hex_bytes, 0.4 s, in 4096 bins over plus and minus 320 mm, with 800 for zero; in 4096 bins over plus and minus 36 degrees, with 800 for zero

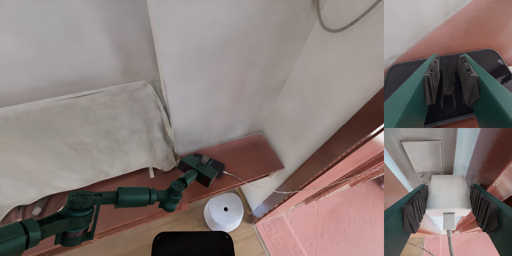R 811 396 396, -18 54 82, 97 -2 23, 49. L 71 795 407, 42 63 65, 83 2 -56, 23. Base. Camera 832, -1 79 61, 100 1 0

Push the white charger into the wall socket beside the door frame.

8177FE81B7FF801805E998027FB803800800800BB68008007F8
